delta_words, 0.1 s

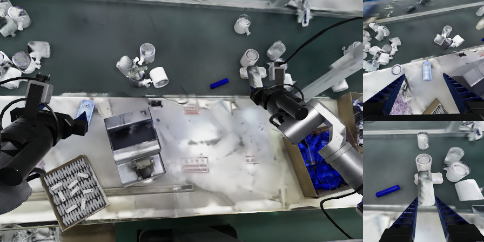R 397 794 385, -8 69 72, 99 -1 12, 45. L -210 671 224, 11 72 69, 99 0 -16, 103. Camera 824, 14 95 29, 99 -15 0

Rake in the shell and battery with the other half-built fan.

R left 15 near 19 tipaway 0 close 45 L right 0 open 1
